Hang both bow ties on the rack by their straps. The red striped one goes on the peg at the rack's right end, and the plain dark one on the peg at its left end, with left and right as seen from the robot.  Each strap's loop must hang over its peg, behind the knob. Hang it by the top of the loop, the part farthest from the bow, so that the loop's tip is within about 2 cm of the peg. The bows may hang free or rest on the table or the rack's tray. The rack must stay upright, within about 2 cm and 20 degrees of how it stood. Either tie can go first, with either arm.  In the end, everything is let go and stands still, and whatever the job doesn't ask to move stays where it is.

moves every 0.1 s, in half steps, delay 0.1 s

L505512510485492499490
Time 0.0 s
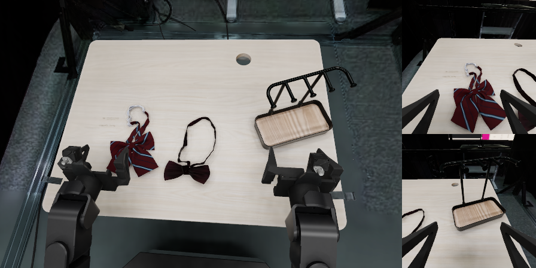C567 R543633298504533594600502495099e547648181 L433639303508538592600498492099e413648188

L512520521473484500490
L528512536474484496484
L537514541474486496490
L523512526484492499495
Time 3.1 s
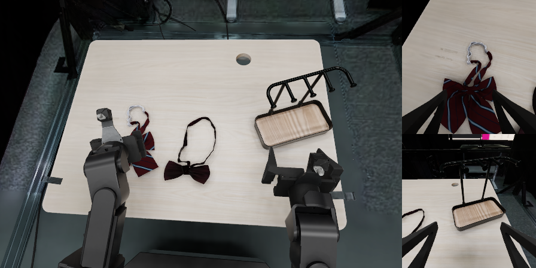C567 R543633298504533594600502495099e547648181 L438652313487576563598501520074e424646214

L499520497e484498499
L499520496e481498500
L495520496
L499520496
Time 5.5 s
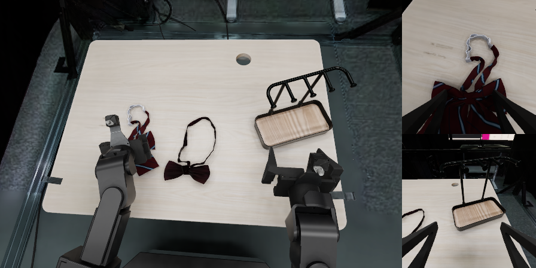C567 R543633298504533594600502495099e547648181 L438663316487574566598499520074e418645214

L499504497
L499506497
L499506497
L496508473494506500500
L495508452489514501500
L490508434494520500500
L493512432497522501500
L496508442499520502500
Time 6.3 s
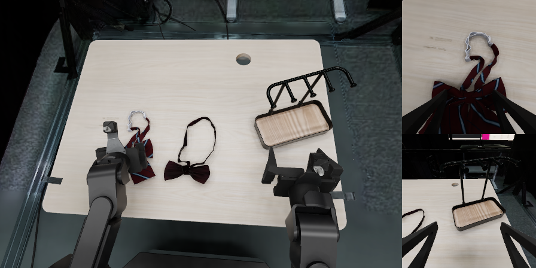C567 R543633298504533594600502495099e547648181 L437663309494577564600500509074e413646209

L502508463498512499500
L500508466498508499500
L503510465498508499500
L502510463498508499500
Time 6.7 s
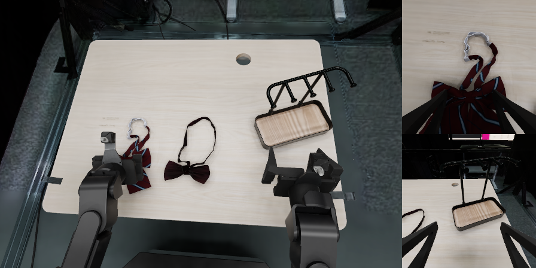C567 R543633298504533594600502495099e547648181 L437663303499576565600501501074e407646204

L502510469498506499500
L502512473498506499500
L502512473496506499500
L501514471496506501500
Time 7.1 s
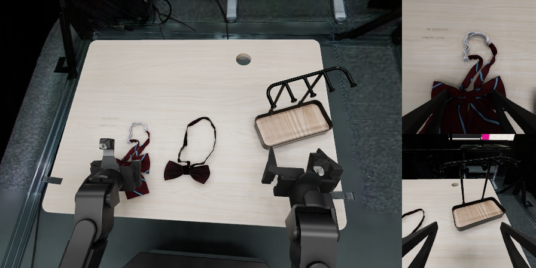C567 R543633298504533594600502495099e547648181 L437663300501576565600500498074e405645200

L501514471496506501500
L502514475496504499500
L502514480
L504514482
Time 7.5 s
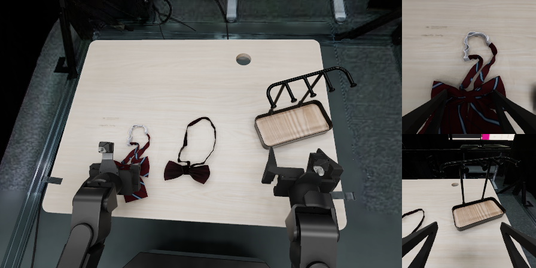C567 R543633298504533594600502495099e547648181 L437663298503576565600500495074e404645198

L503516484
L503516484
L500500500500500500500
hold
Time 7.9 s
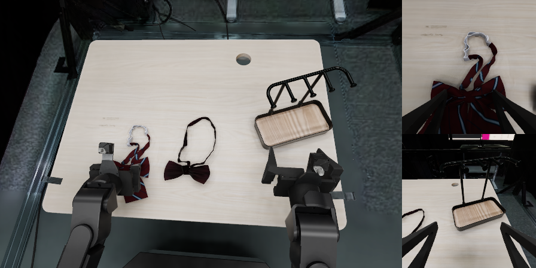C567 R543633298504533594600502495099e546648182 L437663298503575566600500495074e403645198

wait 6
R470506507494494498489 L499484489
R443512515489490496489 L500466481
R426508522489486496494 L499452477
R419508528488484498488 L499460458506500500500
R424514526487486496488 L498472441508500501500
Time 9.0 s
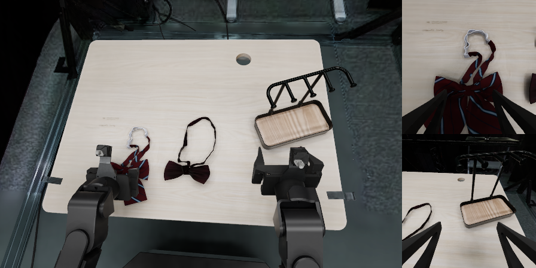C567 R534635300499540592600499501085e544648185 L437660293503578563600500495074e403645195

R427516525487488496494 L496488427
R420516525486486498488 L496486427
R420514526486486498488e492496552 L496478434506500500500
R424512526487486496494e497494556 L498478434507500498500
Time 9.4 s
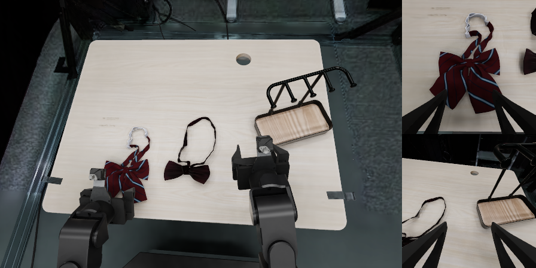C567 R520639303493549587599497510066e540648193 L436660279503578563600501495074e400644183

R424514526487484494488 L500482462
R429516525485486495488 L497484489
R423516523484486497494 L499480508506500500500
R420512525489486496488e487488559 L499480508506500500500
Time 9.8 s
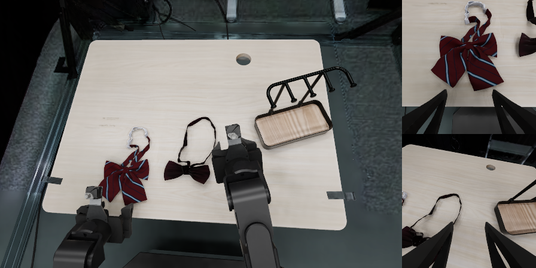C567 R506642307486558580598496520050e538647202 L436661271503578562600500495074e399643175

R423514523487486496488e493484561 L499478510506500500500
R423518523485484493494 L499480510506500500500
R427516525485486495493 L499484510506500502500
R417516521484486497493 L498488508
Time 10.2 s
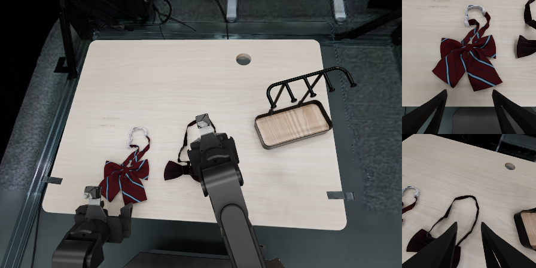C567 R493644311482566573596495528036e535645213 L436659272503577563600500495074e399643175

R419514522487484496500e485474565 L501494504
R424516521485484495500e492470569
R429518523486484491500
R432520522485488493500
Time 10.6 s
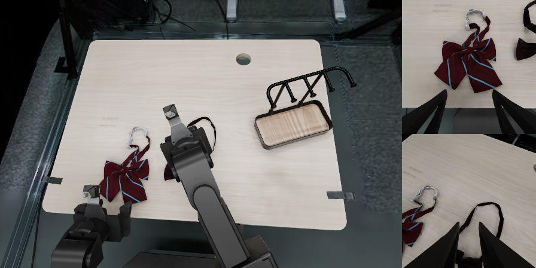C567 R478647314476573564592496539030e530640224 L435658272503576564600500495074e399643175

R422520519482486496500
R416516519484484497500e475456570
R430514521487488496500e485452571
R459510516492490491500
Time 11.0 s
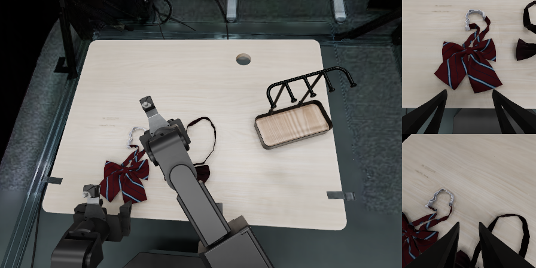C567 R463650317472580553588499547030e525635233 L435658272503576564600500495074e399643175

R469516511491494495500
R462514507490494497500
R461506510492494498500e490464543
R465500510494494498500e500462544
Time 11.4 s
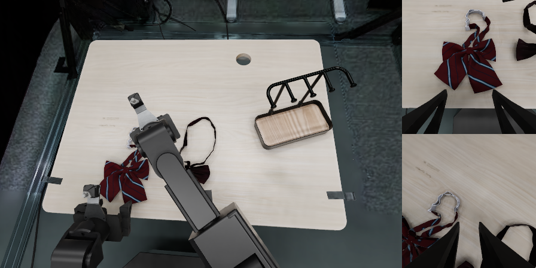C567 R456652319472584547586500551030e522630240 L435658272503576564600500495074e399643176

R481500513498494493500
R492510510495498496500
R489510507
R483504507496498499500e501474528
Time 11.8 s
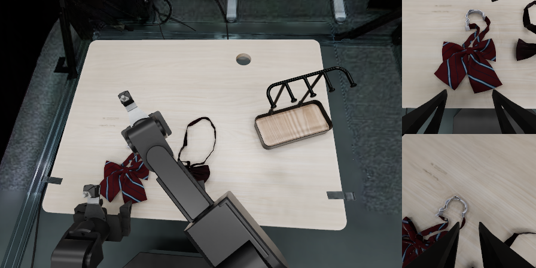C567 R453653320473585544585499553030e522625246 L435658272503576564600500495074e399643176

R477496507496496499500e500468532
R489494513502494492500
R498502508
R499506502
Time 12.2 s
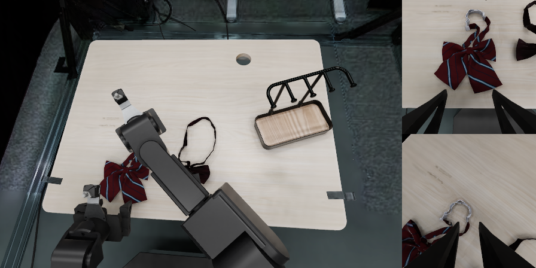C567 R449653321472586543583499555030e521621249 L435658272503576564600500495074e399643176

hold
hold
hold
R499506502
R497512501
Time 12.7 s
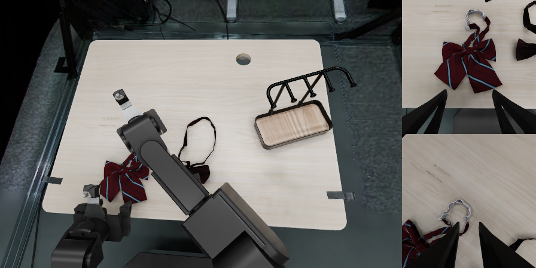C567 R450654321472586543584500555030e521621249 L435658272503576564600500495074e399643176

R496514499
R497516497497500501500e505490510
R494518494e507488511
R504512501
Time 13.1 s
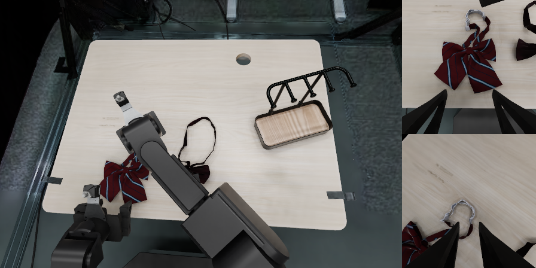C567 R447656320470586541583503555030e521621250 L435658272503576564600500495074e399643176

R513512506
R511516506
R506518502499502497500
R504520499e507488511
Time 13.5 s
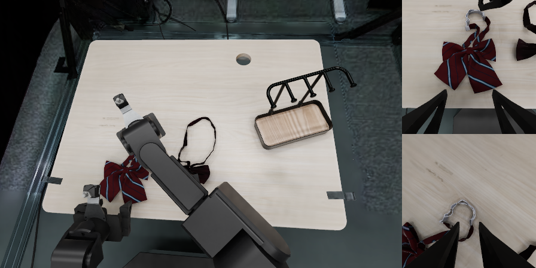C567 R448658321471586542583501555030e521620250 L435658272503576564600500495074e399643176

R501520498e506488513
R509512505502500494500
R512512508
R509514505
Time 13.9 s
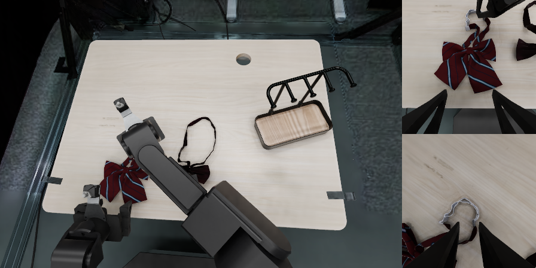C567 R447661320471586541584502555030e521619251 L435658272503576564600500495074e399643176

R508516502
R506514502e507490511
R504518499e507488511
R511516506504498495500
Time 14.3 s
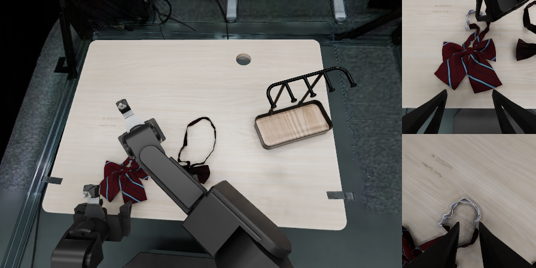C567 R446663319470586541584503554030e521619252 L435658272503576564600500495074e399643176

R512516508
R511514504
R510516501
R506518500
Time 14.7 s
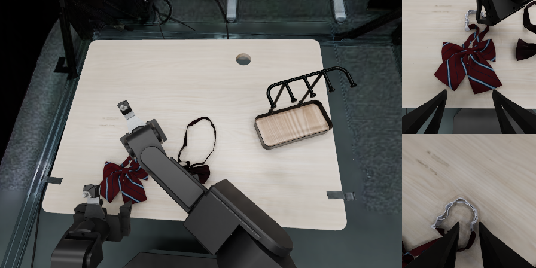C567 R447665320471586542584502554030e522618253 L435658272503576564600500495074e399643176

R507524498e503490509
R505520497e503488509
R500500500500500500500
R500500500500500500500
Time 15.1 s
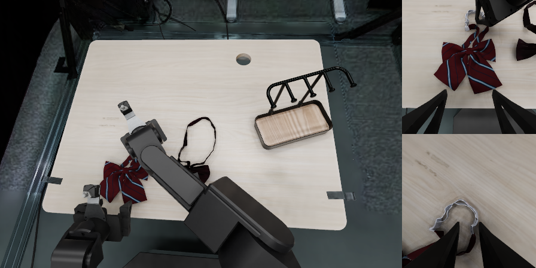C567 R447666321470585543584502554030e522616254 L435658272503576564600500495074e399643176

R499504497
R499504497
R501504498500500500470
R503504499500500500470
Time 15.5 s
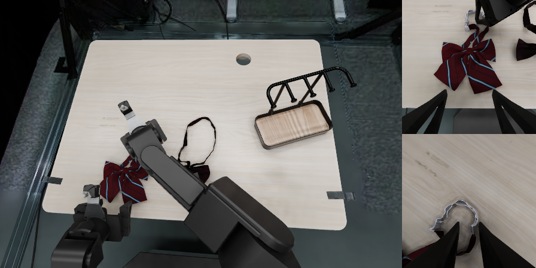C567 R447666321470585543584503554023e522616254 L435658272503576564600500495074e399643176

R503504497498500499484
R501504496498500499492
R499502497500500500492
R501502498500500500492
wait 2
R500452500
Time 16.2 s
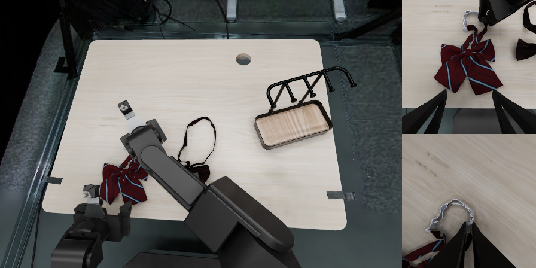C567 R447666321470585543584503554009e522616254 L435658272503576564600500495074e399643176

R497404501
R490364511507496504492
R483340520511496506492
R482342517513496506492
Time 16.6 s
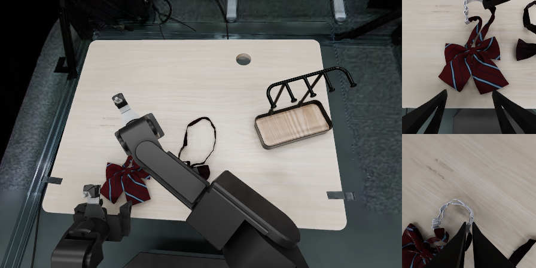C567 R447653320473588539584502554009e524613257 L435658272503576564600500495074e399643176

R483352513513496504492
R487358513518496504492e512434540
R489352515523494506492e516426541
R500352513531488502492
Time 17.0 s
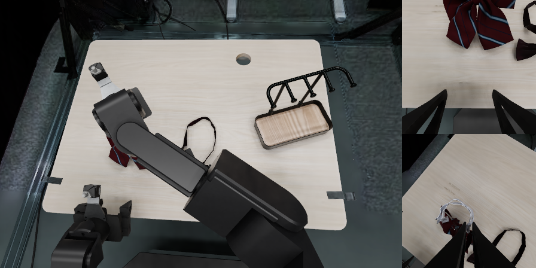C567 R446627322471585545584501554009e526603263 L435658272503576564600500495074e399643176

R508362509533488502492
R536380499537490502492
R563388495542490501492e589456512
R576424487535490501492e602470504
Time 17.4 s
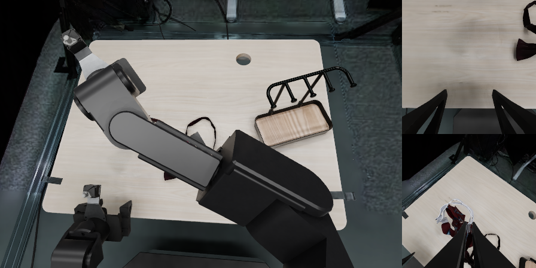C567 R450604324467573560581489558009e533593268 L435658272503576564600500495074e399643176

R573450484528490499492
R562468476523490501492
R537478478516492501492
R545492477513494500492
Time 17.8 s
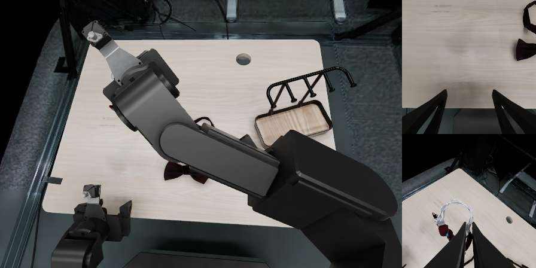C567 R465595323465562570578479558009e551590267 L435658272503576564600500495074e399643176

R556498476513494500492
R572498473515496501492
R556498483510498501492
R547496479510496501492
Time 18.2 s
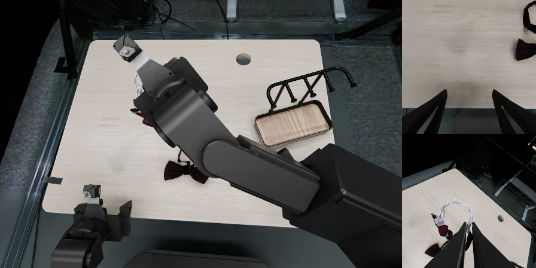C567 R477595321464557574577473558009e564592262 L435658272503576564600500495074e399643176

R552496477514494502492
R572502473514494502492
R561506482508498501492
R550500481506498500492
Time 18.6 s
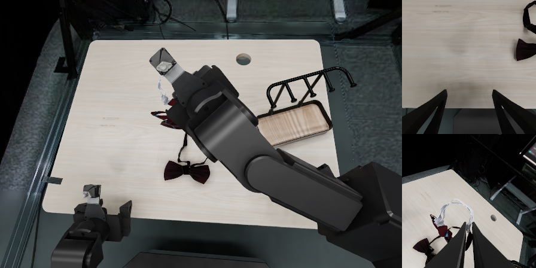C567 R489595318463551577575468557009e576593254 L435658272503576564600500495074e399643176

R546496475510494503492
R568504472510496501492
R559510481
R549506480506496502492
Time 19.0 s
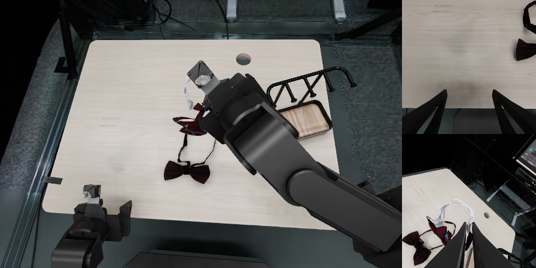C567 R501596316462547580574464556009e587593246 L435658272503576564600500495074e399643176

R546500475511492504492
R576512474508498501492
R559512481
R548504482506498500492
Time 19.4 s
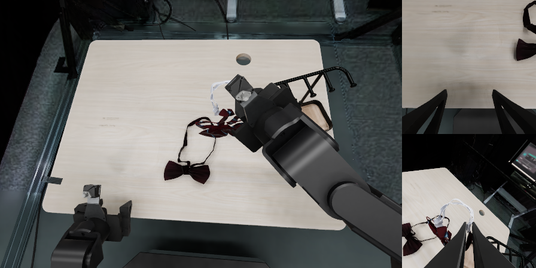C567 R513598314460542581573461556009e597591235 L435658272503576564600500495074e399643176

R547500478510494501492
R573512475507498498492e549492426
R557510485e533496443
R549508486506500502492
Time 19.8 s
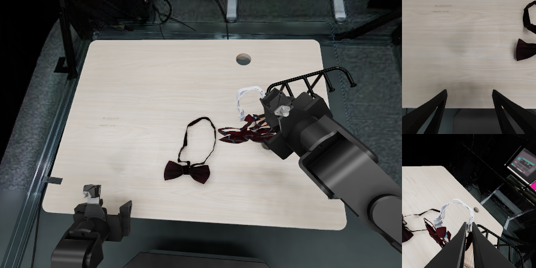C567 R524599311459538583572457555009e605589225 L435658272503576565600501495074e399643176

R553506486510496503492
R583520485505500497492
R564514491
R561514499504504499492
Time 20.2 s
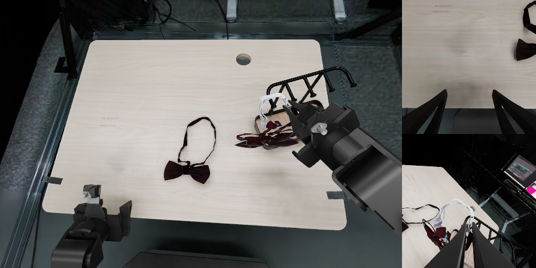C567 R534600308455533583570455555009e611585214 L435658272503576565600501495074e399643176

R564514496508500501492
R587528492505502497492
R573520501503506497492
R566518505503504497492
